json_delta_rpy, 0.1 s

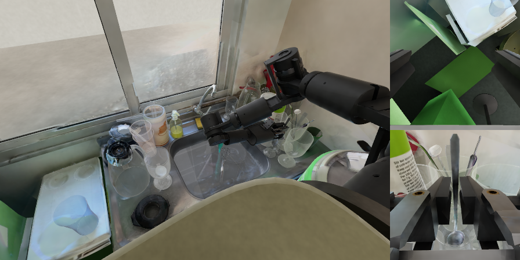R 381 -639 179, -10 -97 -23, -99 11 -1, 9. L 458 426 410, 28 -1 -96, -64 -75 -18, 78. Base. Head -32 46. Camera 107 -31 730, 59 -37 -72, -52 -85 1

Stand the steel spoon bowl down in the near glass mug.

{"right": {"position": {"x": -0.3, "y": 0.7, "z": -3.7}, "grip": 0.00}}
